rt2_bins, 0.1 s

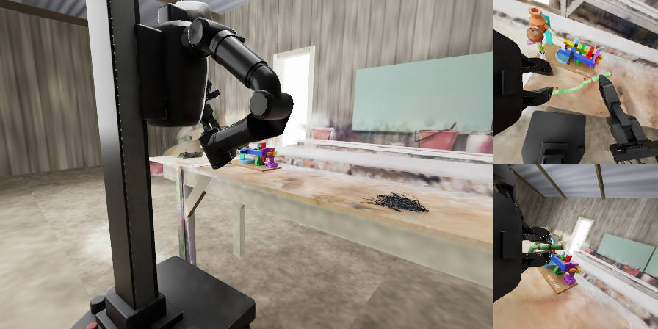R 325 -100 168, 94 34 -5, 10 -40 -91, 15. L 289 55 166, 40 -26 -88, -92 -17 -36, 30. Camera -577 -840 258, 76 62 -18, 63 -77 0

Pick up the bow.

0 126 131 131 131 122 126 255 128 128 128 128 128 128 172
